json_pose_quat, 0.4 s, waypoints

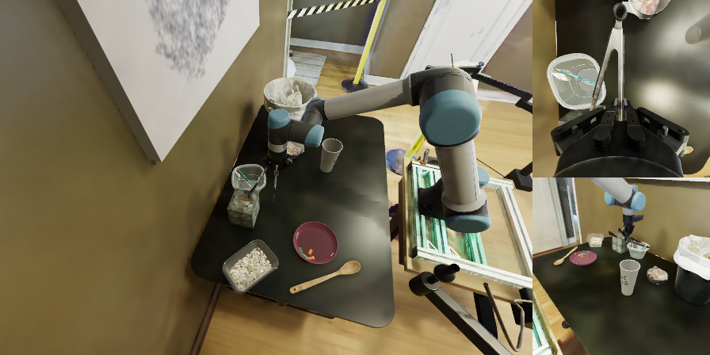R 690 100 179, 0 0 -100, -97 -23 0, 9. Camera 515 747 985, 20 -59 -79, -95 -32 -1
{"arm": {"position": [0.690, 0.100, 0.179], "rotation": [0.000, 0.783, -0.622, 0.001], "gripper": 0.009}}

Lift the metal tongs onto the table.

{"arm": {"position": [0.623, 0.097, 0.172], "rotation": [0.000, 0.789, -0.614, 0.001], "gripper": 0.000}}
